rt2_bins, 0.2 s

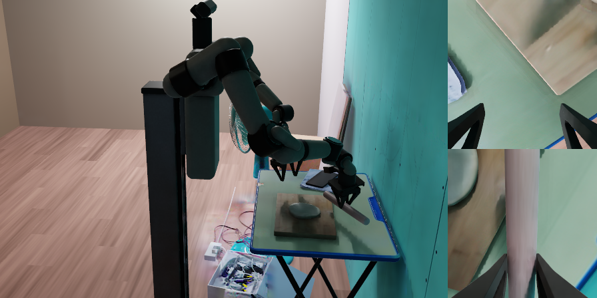R 501 -4 76, 3 18 -98, 88 46 11, 26. L 321 220 77, 13 -12 -98, -68 -74 0, 72. Base. Camera 254 -1581 835, -9 93 -34, 100 10 0

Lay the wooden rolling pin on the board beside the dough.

0 111 122 128 127 130 158 212 128 128 128 128 128 128 52 128 128 128
